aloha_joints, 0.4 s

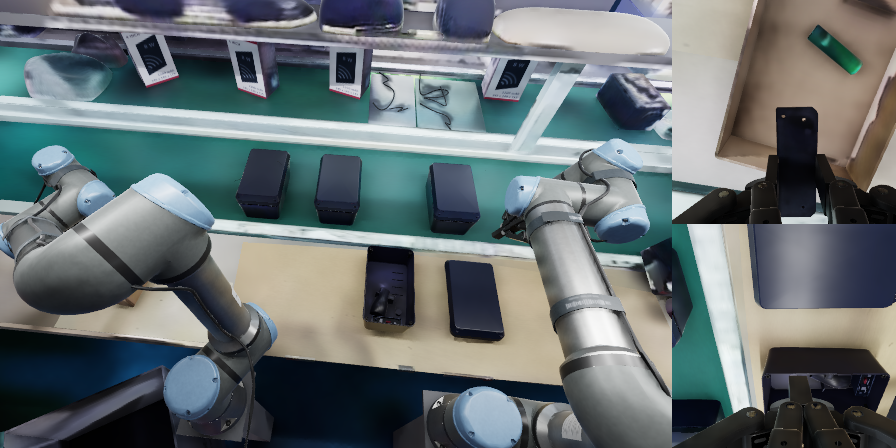R joints -95 -81 -108 -82 112 85, 411 -370 279, 0 37 -93, -100 0 0, 0. L joints -32 -100 -108 -62 90 -134, 391 679 142, 1 1 -100, -20 98 1, 27. Camera -117 6 1022, 57 4 -82, 9 -100 2
[-0.558, -1.744, -1.887, -1.074, 1.571, -2.345, 0.31, -1.651, -1.416, -1.885, -1.439, 1.947, 1.478, 0.00]

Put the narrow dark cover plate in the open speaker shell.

[-0.811, -1.752, -1.891, -1.022, 1.606, -2.326, 0.00, -1.651, -1.416, -1.885, -1.439, 1.947, 1.478, 0.00]
